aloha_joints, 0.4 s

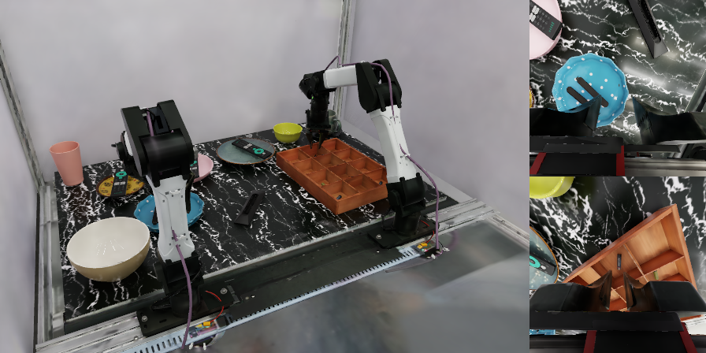R joints 1 124 104 -53 9 30, 462 -308 74, 30 -16 -94, -50 -87 -2, 22. L joints 2 87 53 -38 42 63, 297 226 82, 25 -66 -70, -93 -37 2, 62. Camera -633 421 705, 78 -37 -51, -44 -90 0
[0.036, 1.519, 0.919, -0.664, 0.736, 1.104, 0.73, 0.013, 2.167, 1.818, -0.920, 0.157, 0.516, 0.26]

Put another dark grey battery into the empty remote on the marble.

[0.036, 1.519, 0.919, -0.664, 0.736, 1.104, 0.74, 0.018, 2.166, 1.801, -0.858, 0.221, 0.539, 0.26]
